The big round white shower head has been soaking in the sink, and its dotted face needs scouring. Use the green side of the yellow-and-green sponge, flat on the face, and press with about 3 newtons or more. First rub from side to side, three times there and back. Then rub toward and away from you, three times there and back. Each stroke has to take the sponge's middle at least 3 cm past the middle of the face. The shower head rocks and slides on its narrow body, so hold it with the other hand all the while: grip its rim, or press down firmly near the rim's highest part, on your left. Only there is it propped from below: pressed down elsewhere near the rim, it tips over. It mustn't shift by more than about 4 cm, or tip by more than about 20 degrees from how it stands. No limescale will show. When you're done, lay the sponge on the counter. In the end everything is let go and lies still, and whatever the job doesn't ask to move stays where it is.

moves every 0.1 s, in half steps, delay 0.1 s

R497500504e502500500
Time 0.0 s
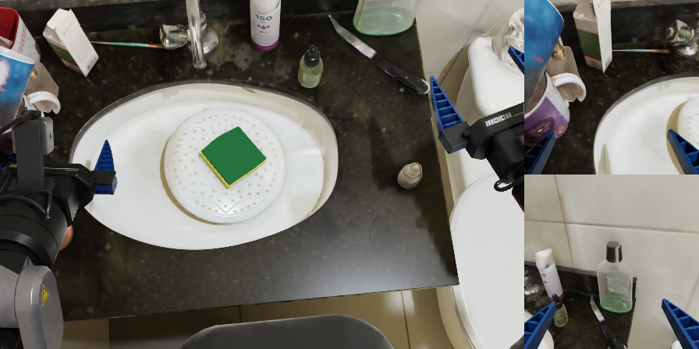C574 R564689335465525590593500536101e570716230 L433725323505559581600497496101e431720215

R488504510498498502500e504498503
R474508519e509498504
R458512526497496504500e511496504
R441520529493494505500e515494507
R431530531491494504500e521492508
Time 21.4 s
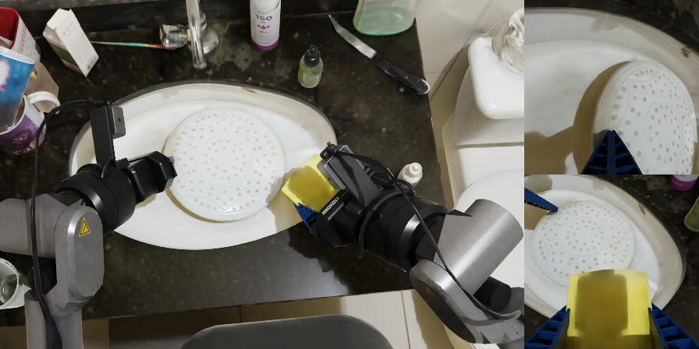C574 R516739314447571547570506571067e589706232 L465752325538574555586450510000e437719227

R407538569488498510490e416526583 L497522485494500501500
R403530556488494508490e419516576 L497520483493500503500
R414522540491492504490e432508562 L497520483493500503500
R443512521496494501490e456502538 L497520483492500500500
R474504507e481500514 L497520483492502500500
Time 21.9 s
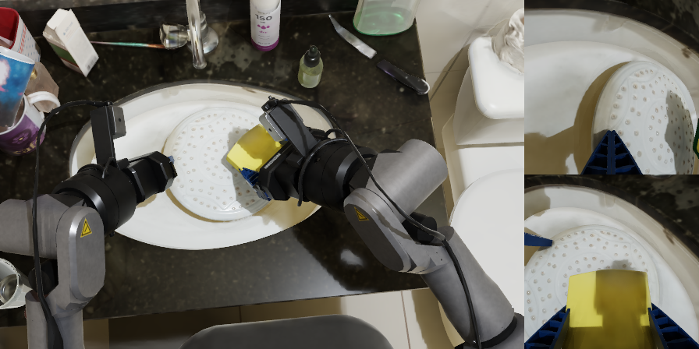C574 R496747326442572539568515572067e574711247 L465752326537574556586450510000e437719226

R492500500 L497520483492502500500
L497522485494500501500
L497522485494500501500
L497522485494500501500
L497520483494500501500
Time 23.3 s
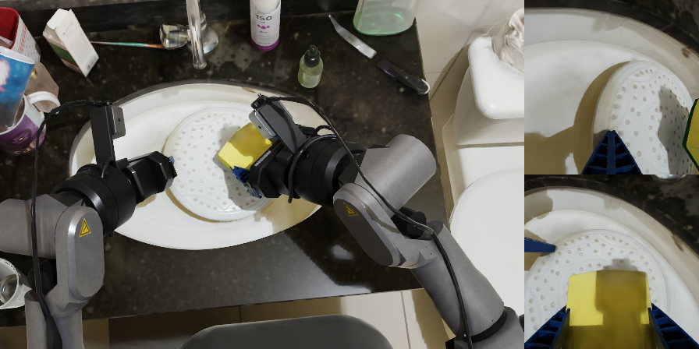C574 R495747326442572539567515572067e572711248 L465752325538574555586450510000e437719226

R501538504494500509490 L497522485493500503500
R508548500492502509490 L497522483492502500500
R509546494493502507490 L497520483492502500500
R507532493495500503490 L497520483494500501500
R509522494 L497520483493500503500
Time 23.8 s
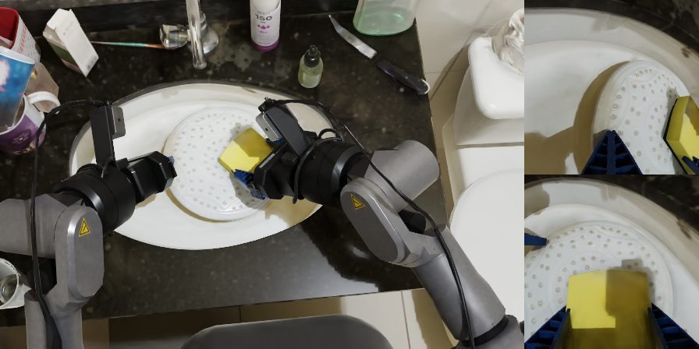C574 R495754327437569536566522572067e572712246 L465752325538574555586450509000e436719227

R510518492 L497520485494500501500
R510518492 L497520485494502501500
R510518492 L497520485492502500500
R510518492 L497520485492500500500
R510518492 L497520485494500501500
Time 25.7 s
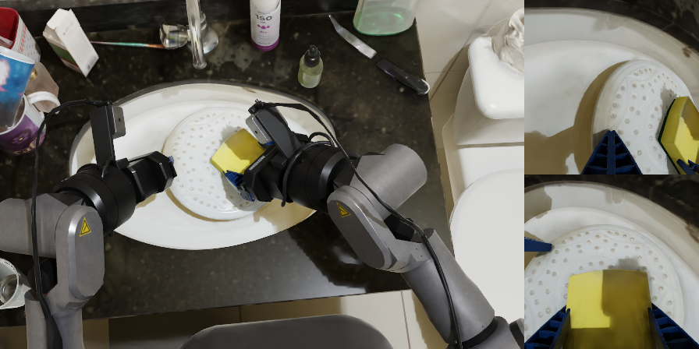C574 R488752325440570539568519571067e568713246 L465752325537575555586450510000e437719227

R424500452498496491490 L497520485494500501500
R424500452500494492490e466500516 L497520485494500501500
R464512468498496487490e492494521 L497520485494500501500
R501524484499498484490 L497520485494500501500
R542526504498500489490 L497520485494500501500
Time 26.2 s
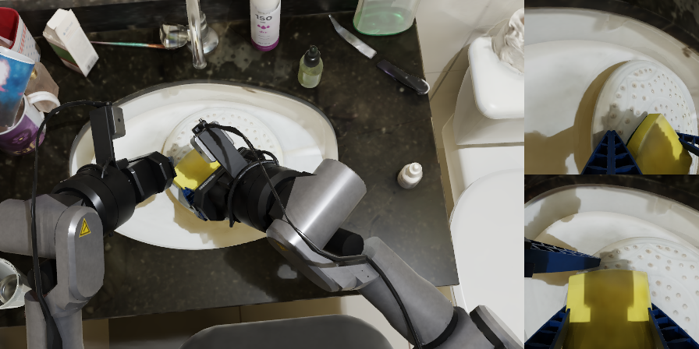C574 R476751319445574540568512572067e562713249 L465752325537575555586450510000e437719226

R566524515496500497490 L497520485494500501500
R587530524494504501490e566486499 L497520485494500501500
R591532524491504502490e564484497 L497520485494502501500
R589536524491502502490 L497520485494502501500
R589538524491504502490 L497520485494500501500
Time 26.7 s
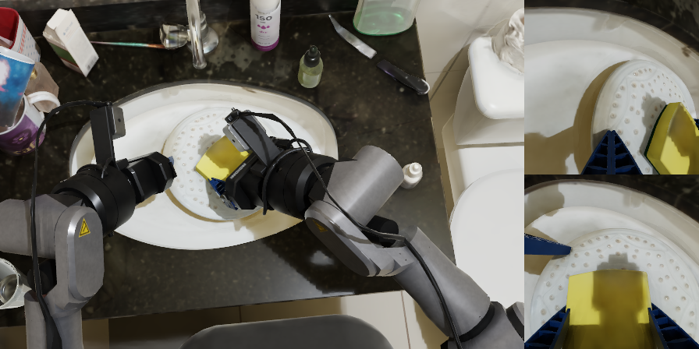C574 R489752325440571537566517573067e571710249 L465752325538574555586450509000e436719226

R551526508493504507490 L497520485494500501500
R514516493492500509490 L497520485494500501500
R472506476493498503490 L497520485494500501500
R449498469 L497520485494500501500
R427492459501498494490 L497520485494500501500
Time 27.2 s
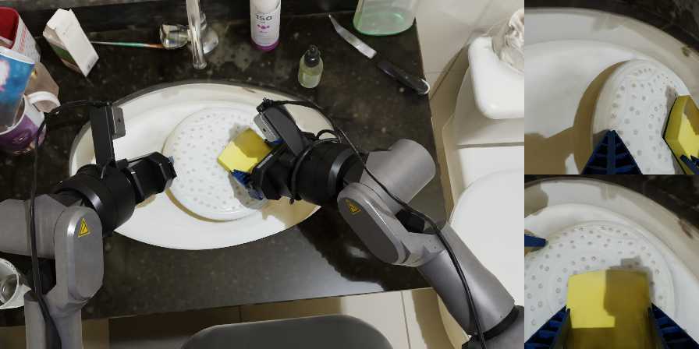C574 R493754326439570537567521571067e574710249 L465752325538574555586450509000e436719226

R424496454500496492490 L497520485492500500500
R422498452500494492490 L497520485492500500500
R426502452500496492490 L497520485494500501500
R462512468498498487490 L497520485494500501500
R499524484499498485490 L497520485494500501500
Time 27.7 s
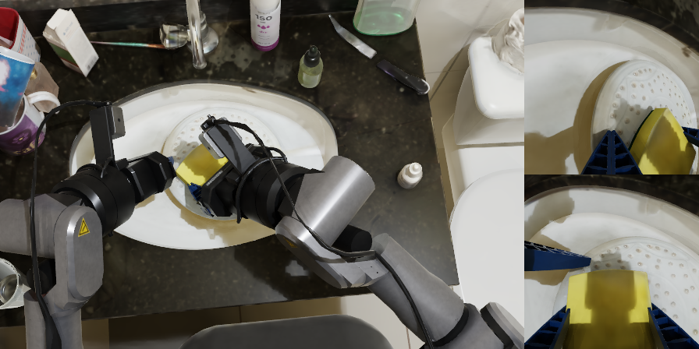C574 R478751320445573540569513572067e565712250 L465752325538574555586450509000e436719227

R538524502498500491490e531488510 L497520485494500501500
R563524513495500497490e552486506 L497520485494500501500
R585530521494502499490 L497520485493500503500
R591532526493504503490 L497520485493500503500
R589536524491504504490 L497520483494500501500
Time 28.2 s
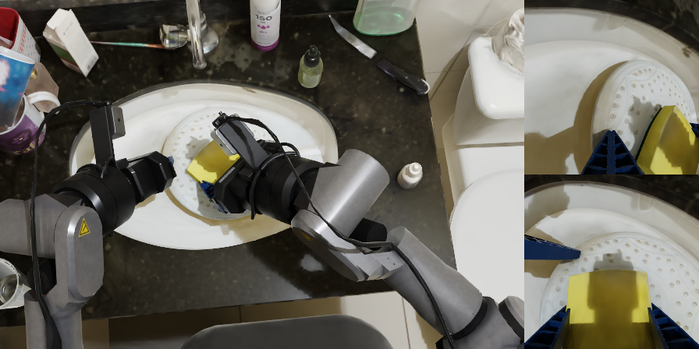C574 R486752323442572538566515573067e571710251 L465752325537575555586450509000e436719226

R589538524491504502490 L497520483494500501500
R551528508491502504490 L497520485494500501500
R514516491490500508490 L497520485494500501500
R474506476495500505490 L497520485494500501500
R451498470498500498490 L497520485494500501500
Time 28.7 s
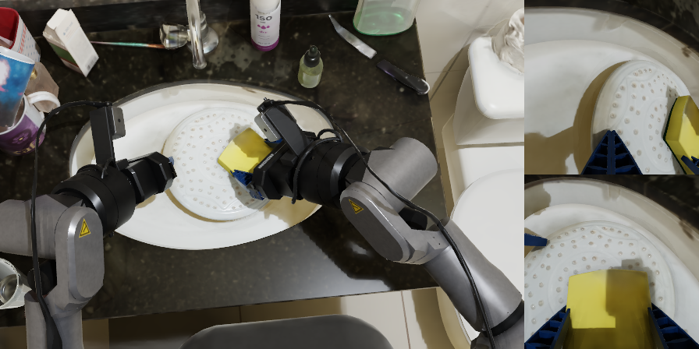C574 R494754326438569537567522571067e576708250 L465752325537574555586450509000e437719226

R429494459499498494490 L497520485492500500500
R422496454500496492490 L497520485492500500500
R422500452500494492490 L497520485494502501500
R424502452498494491490 L497520485494502501500
R462512466498498487490 L497520485494500501500
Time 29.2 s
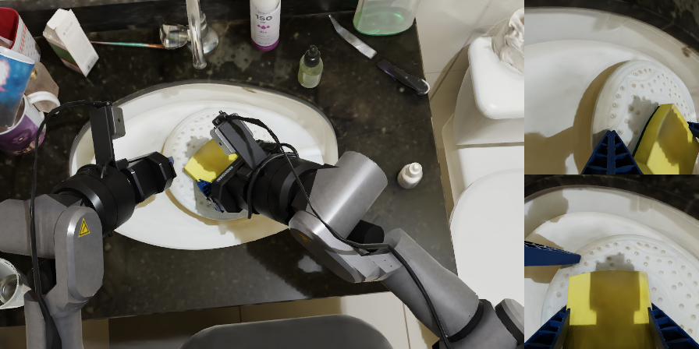C574 R479751321444573540569513572067e568711251 L465752325538574555586450509000e436719226

R500522482499500485490 L497520485494500501500
R539526500496500491490 L497520485494500501500
R563526511495500497490 L497520485493500503500
R584530521494502501490 L497520485493500503500
R591534524491504502490 L497520485494500501500
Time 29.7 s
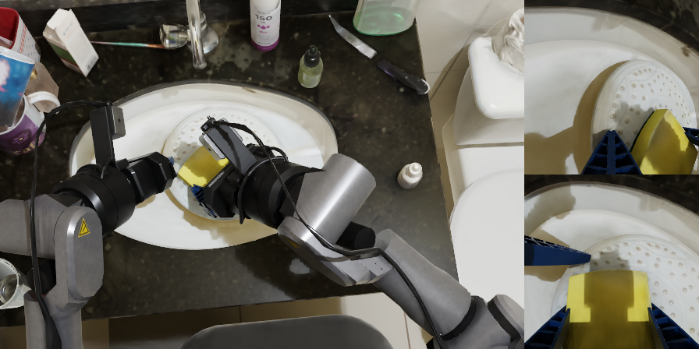C574 R481751321444573539567512573067e568711251 L465752325538574555586450509000e436719226

R591536524491504502490 L497520485494500501500
R591538524491504502490 L497520485494500501500
R563534511492504498490 L497520485494500501500
R538528502495504495490 L497520485494500501500
R520522494497502495490 L497520485494500501500
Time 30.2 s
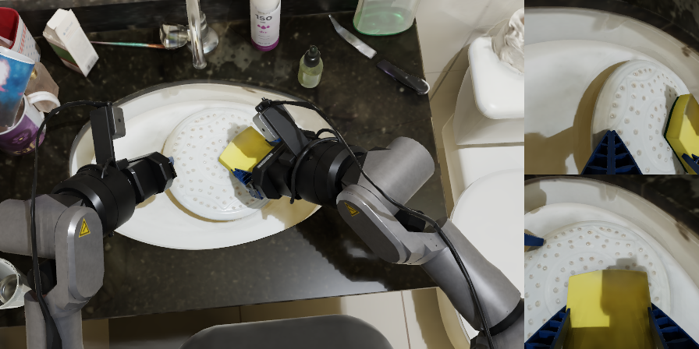C574 R495754327440571537567519572067e578708250 L465752325538574555586450509000e436719226

R516520493 L497520485494500501500
R515518495 L497520485494500501500
R515518495497500495490 L497520485494500501500
R515518495497500495490 L497520485494500501500
R515518495495502495490 L497520485494500501500
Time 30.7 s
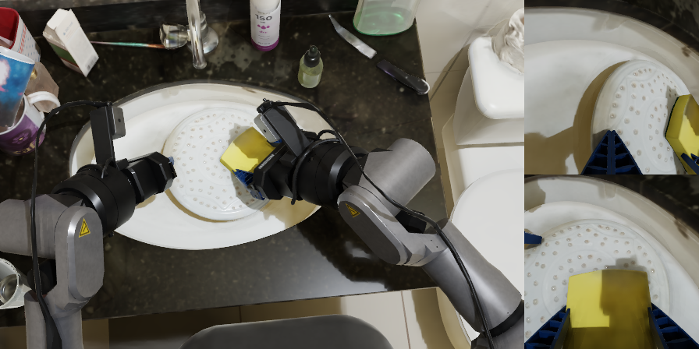C574 R495754327440571537567519572067e578708250 L465752325538574555586450509000e436719226

R515518495495502495490 L497520485494500501500
R515518495 L497520485494500501500
R515518495 L497520485494500501500
R515518495 L497520485494500501500
R513518495 L497520485494500501500
R513518495 L497520485494500501500
R507510497501500496490 L497520485494500501500
R498500500505500495490 L497520485494500501500
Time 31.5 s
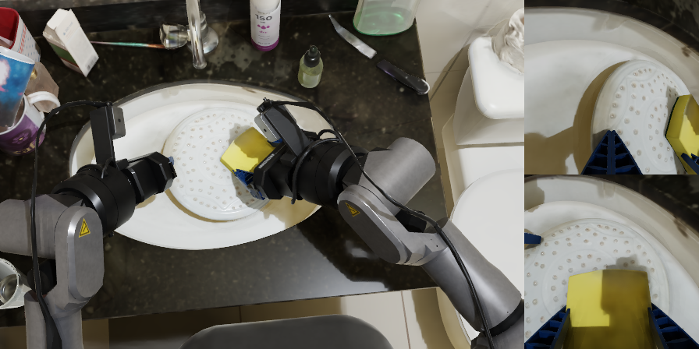C574 R496754327440571537567519572067e577708251 L465752325538574555586450509000e436719226

R481502525501500494490 L497520485494500501500
R463504550 L497520485494500501500
R458508559495498497490 L499518485494500501500
R458512555495498495490 L499518485494500501500
R475516523490498498490 L499518485492500500500
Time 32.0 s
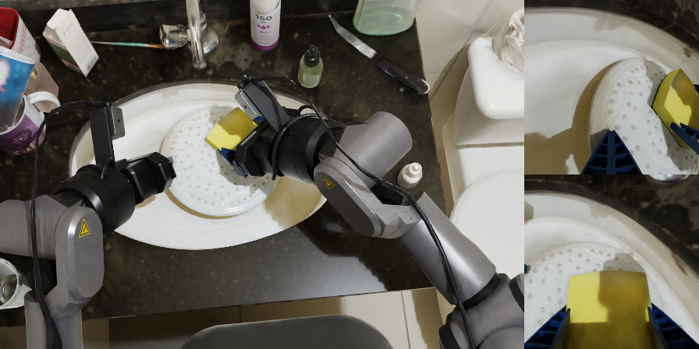C574 R488754338443573537568517572067e570706258 L464753325537575555586450510000e437719226

R489520492485498501490 L501518486494502501500
R497512453489500502490 L501518486494502501500
R493502423494500499490 L501518486494500501500
R492502407 L498516487494500501500
R492500407 L496516487
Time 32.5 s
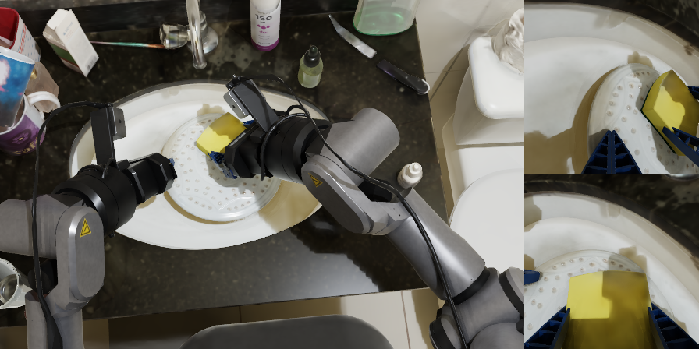C574 R485753330442574535568520571067e568707258 L465753325537575554586450510000e437719226

R494502409 L496514489
R494504409 L496514489
R497510436 L496514489
R501516465 L496514489
R504518482 L496514489
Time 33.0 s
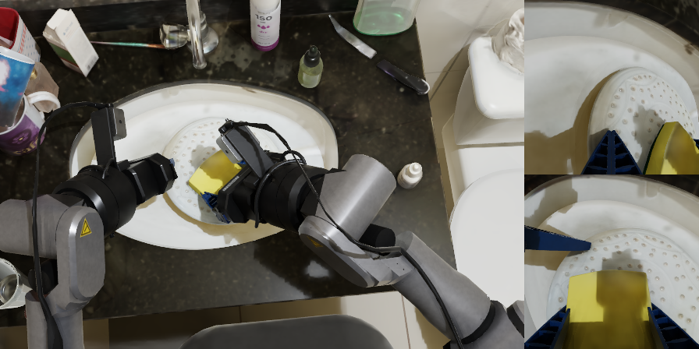C574 R484751316442574535567520571067e571711249 L465753325537575554586450510000e437719226

R503516484 L496514489
R503514484 L496514489
R503514486 L496514489
R503514486 L496514489
R503514486 L496514489
R503514486 L496514489
R503514486 L496514489
R503514486 L496514489
R503514486 L496514489
R503514486 L496514489
R503514486 L496514489
R505512487507500497490 L496514489
R507512487518500493490 L496514489
R508514502513500495490 L496514489
R509518518 L496514489
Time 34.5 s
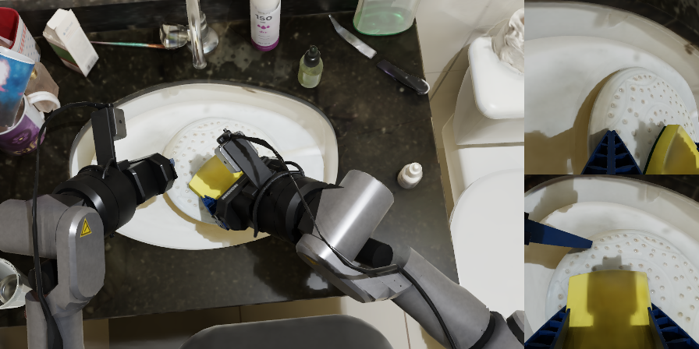C574 R484751316443571541568512573067e572711248 L465753325537575554586450510000e437719226

R511520545 L496514489
R520520563 L496514489
R524524574 L496514489
R525524577 L496514489
R524524574 L496514489
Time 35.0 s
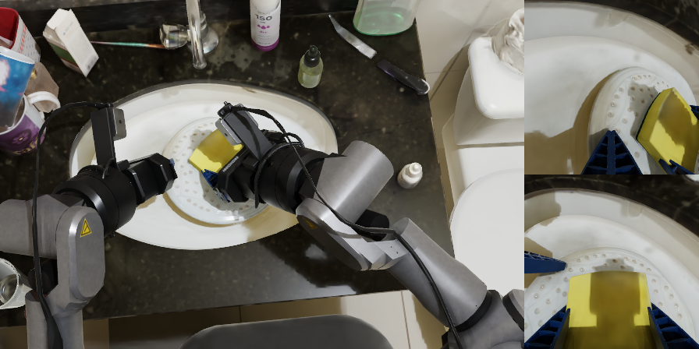C574 R484753330442571540567513573067e569708255 L465753325537575554586450510000e437719226

R521524569 L496514489
R510522533488502500490 L498514489
R502522498477500502490 L498512489
R499508457484498499490 L498512489
R495496424492498498490 L498512489
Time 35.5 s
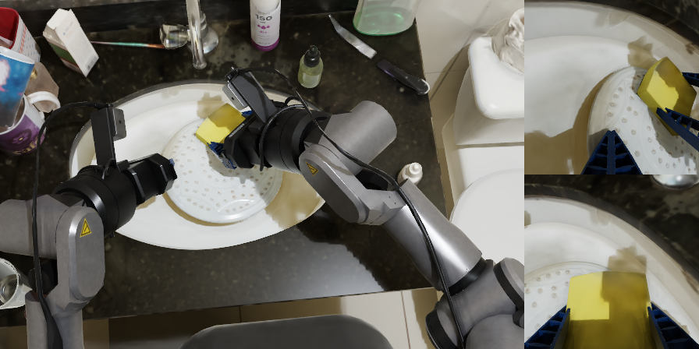C574 R486756338442574535568519571067e567705261 L465753325537575554586450510000e437719226

R493494405 L498512491
R495500401 L498512491
R495504401 L498512491
R496506399496498497490 L498512491
R502512439505500497490 L498512491
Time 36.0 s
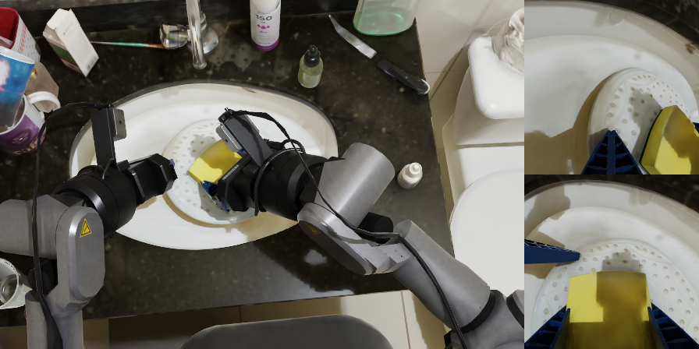C574 R484751317442573536568518571067e571709252 L465753324537575554586450510000e437719226

R508516479511500496490 L496512491
R511518508509500496490 L496512491
R512518523505500495490 L496512491
R517520546 L498510491
R520522563 L498510491
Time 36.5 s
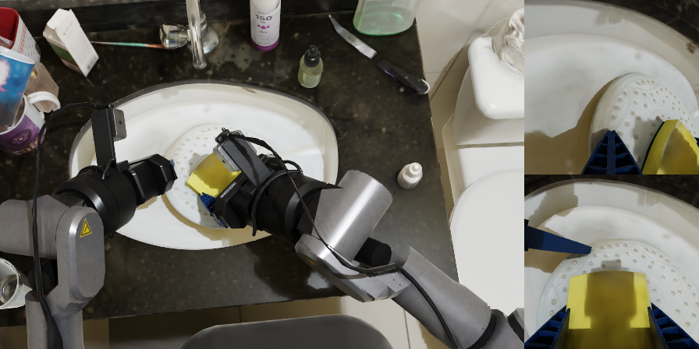C574 R483751319442570541567513573067e572710249 L465754324537575554586450510000e437719226

R526524575 L498510491
R523524576 L498510491
R522524574 L498510491
R518522571 L498510491
R509520535488500500490 L498510491
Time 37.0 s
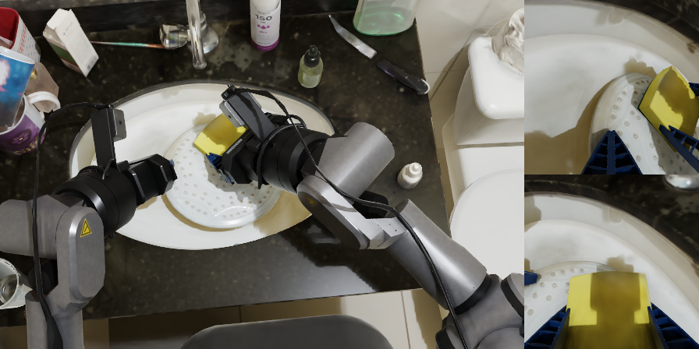C574 R486755337443571541567512573067e569706258 L465754324537576554586450510000e437719226

R500518498475500501490 L498510491
R495504456484500501490 L498510491
R492492427494498501490 L498510491
R492494407 L498510491
R497498404 L497510493
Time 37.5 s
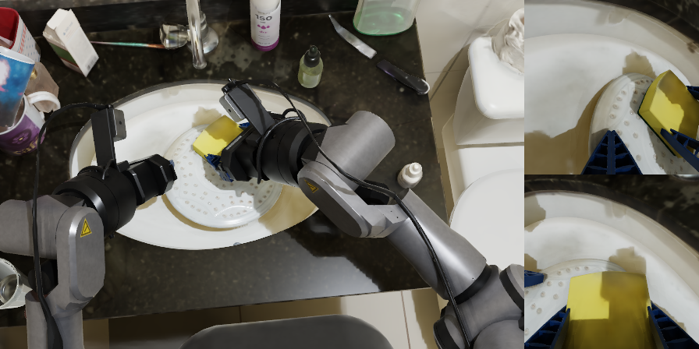C574 R484753329442573535567519571067e569706258 L465754324537576554586450510000e437719226

R495502401 L497510493
R495504401496498497490 L497510493
R502510439505500495490 L497510493
R509516477513500495490 L497510493
R511520506509500498490 L495510493
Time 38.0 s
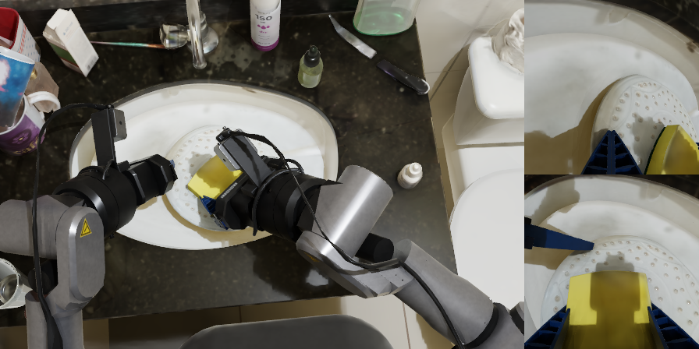C574 R483751315443572540568513572067e573710250 L465754324537576554586450510000e437719226

R512518523503500496490 L495510493
R515522546 L497510493
R521524566 L497510493
R526524575 L497508493
R525524577 L498508491
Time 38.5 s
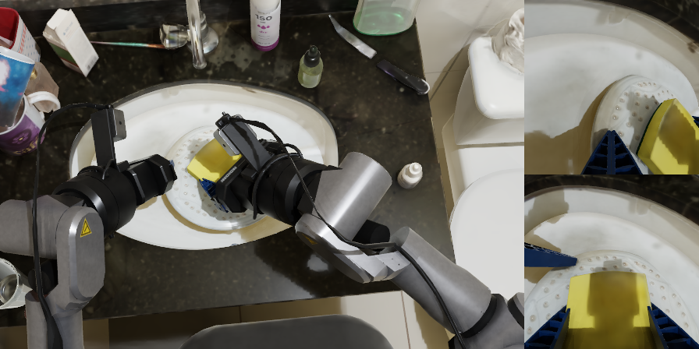C574 R484753327442571541567512573067e571708254 L465754324537576554586450510000e437719226

R522524574 L498508491
R519522569 L497508493
R514514542 L497508493
R509506514 L498508491
R502502500 L498508491
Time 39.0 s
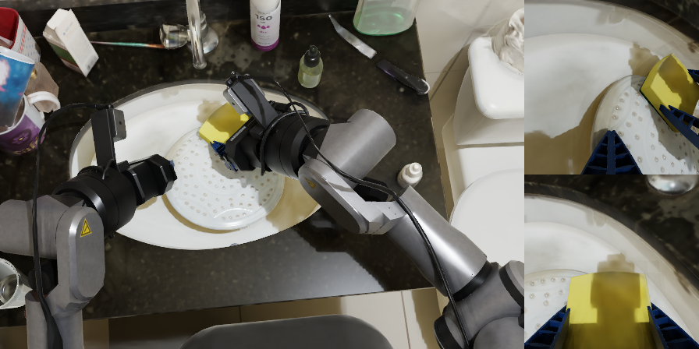C574 R487756339444572541568511572067e569705261 L465754324537576554586450510000e437719226

L497508493
L497508493
L498508491
L498508491
L497508493
L497508493
L498508491
L498508491
L497508493
L497508493
R500488492 L498508491
R499476484 L498508491
R499460455 L497508493
R499452433 L497508493
R497464414500500502490 L497508493
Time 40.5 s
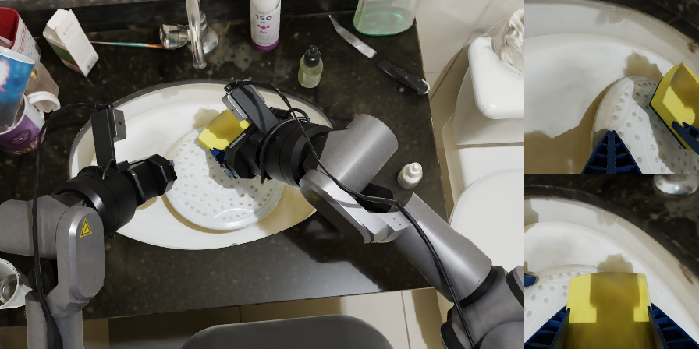C574 R487749331445573541568512572067e571706258 L465754324537576554586450510000e437719226

R498476408498498502490 L497508493
R498490408492498500490 L498508491
R497494416492498500490 L498508491
R497496442494498501490 L497508493
R498498461 L497508493
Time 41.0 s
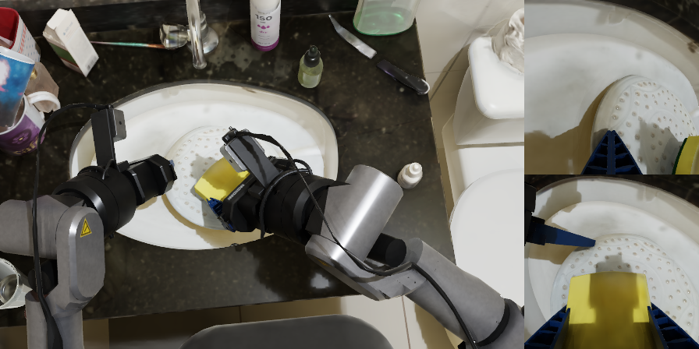C574 R486746312444574537568515572067e576709250 L465754324537576554586450510000e437719226

R499498484 L497508493
R500500492 L497508493
L497508493
L498508491
L498508491
L497508493
L497508493
L497508493
L498508491
L498508491
L497508493
L497508493
L497508493
L499510484e500502488
L499514465e502506470
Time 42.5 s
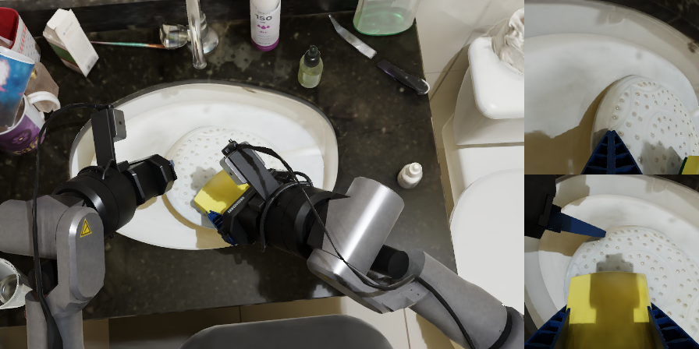C574 R486746309444574536567516572067e577709248 L465754324537576554586450510000e437719225

L500516459e503506464
L498518469e501504476
L497522477494500501500
L496524481492500500500
L496524481491500502500
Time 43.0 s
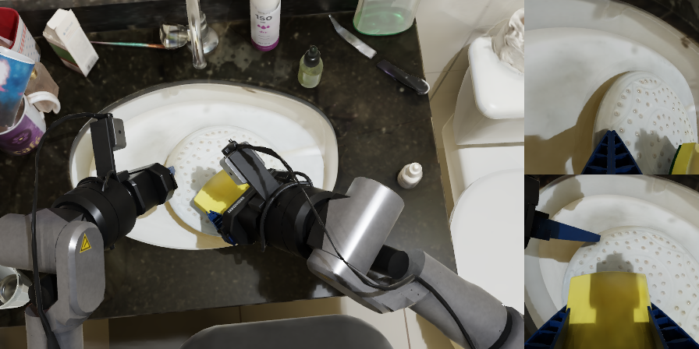C574 R486746309444574536567516572067e577709247 L465753321538574556586449509000e437720222

L496522481491502502500
L496522481491502502500
L496524481491502502500
L496524481491500502500
L496522481491500502500
L496522481491500502500
L496524481491500502500
L496524481491500502500
L496522481491502502500
L496522481492502500500
R499518504504500501490 L496522481492500500500
R500534508509500504490 L496524481491500502500
R506544499508502502490 L496524481491500502500
R509540494 L496522481491500502500
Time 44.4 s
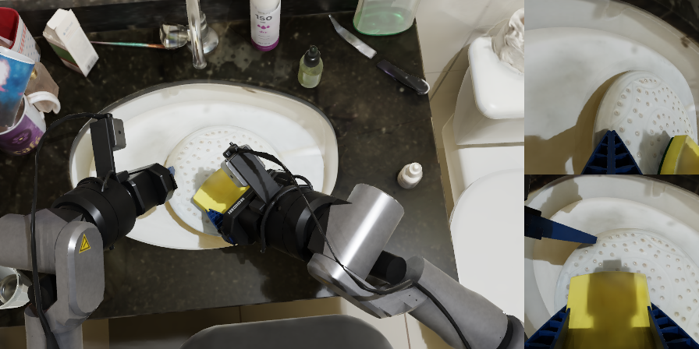C574 R486749310442571540567514573067e577710245 L465753321538574556586449509000e437720222

R508528491 L496522481491500502500
R510524492 L496524481491500502500
R508520491 L498522481491502502500
R508518491 L498522481491502502500
R508518491 L498522481492502500500
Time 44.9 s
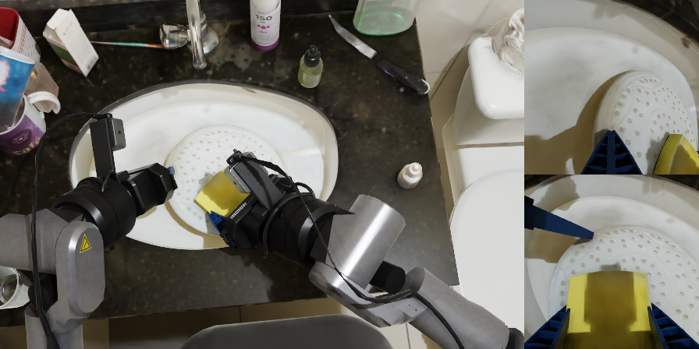C574 R486751310441569542567513573067e578711242 L465753321537574556586450509000e437720222

R507518493 L498522481492500500500
R507518493 L496522481491500502500
R507518493 L496522481491500502500
R507518493 L498522481491500502500
R507518493 L498522481491500502500
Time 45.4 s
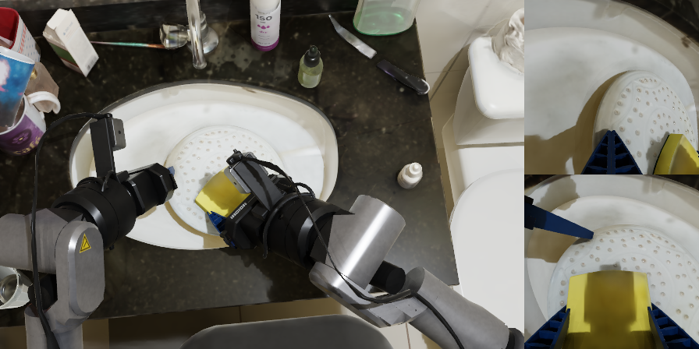C574 R486751310441569542568513573067e578711242 L465753321537574556586450509000e437720222

R507518493 L498522481492502500500
R507518493 L498522481492502500500
R507518493 L496522481492500500500
R507518493 L498522481491500502500
R507518493 L498522481491500502500
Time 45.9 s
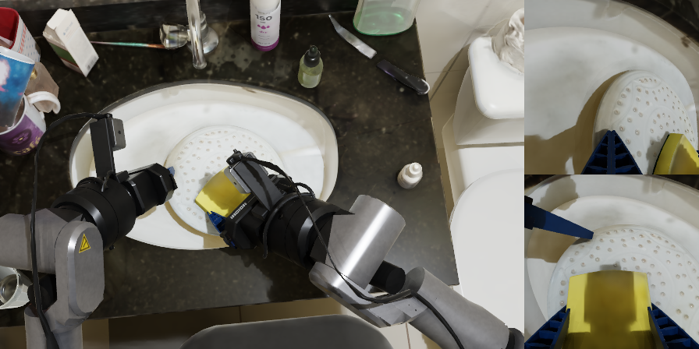C574 R486751310441569542568513573067e578711242 L465753321538574556586449509000e437720222

R511516498497498495490 L498522481491502502500
R512514502 L498522481492502500500
R514516509497496495490 L498522481492502500500
R518516514499494496490 L495524483491500502500
R521516517499492494490 L497524483491500502500
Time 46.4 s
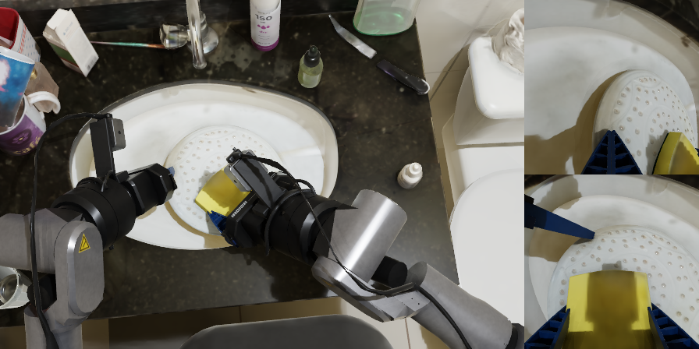C574 R486751311440569540565514575067e579710243 L465753321538574556586449509000e437720222

R523516517499492494490 L498522481491500502500
R523516519499492494490 L498522481492500500500
R523516519499492494490 L498522481494502501500
R521514517499494494490 L498522481494502501500
R520514512497496495490 L498522481492500500500
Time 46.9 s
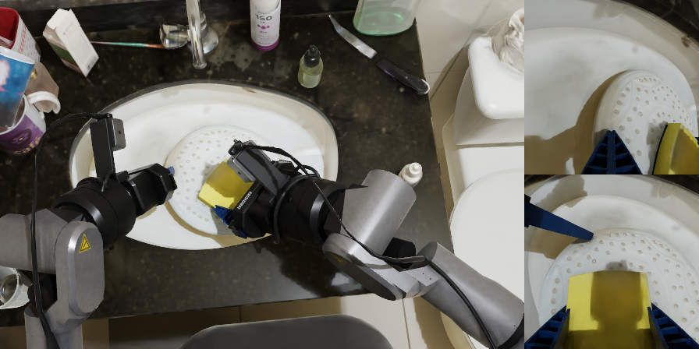C574 R487752314437569534557513581067e582707248 L465753321538574556586450509000e437720222

R517514507 L498522481491500502500
R515512505 L498522481491500502500
R514512503 L498522481491500502500
R514512503 L498522481492500500500
R514512503 L498522481492502500500
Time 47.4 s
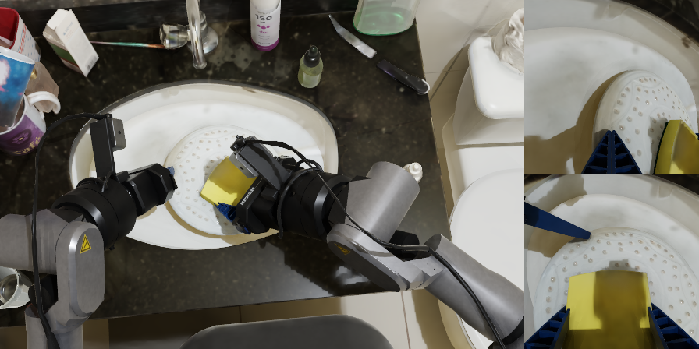C574 R488752314436570533556514581067e582706250 L465753321537574556586450509000e437720222

R514512503 L498522481492502500500
R514512503 L498522481491500502500
R512512502 L498522481491500502500
R512512502 L498522481491502502500
R512512502 L498522481492502500500
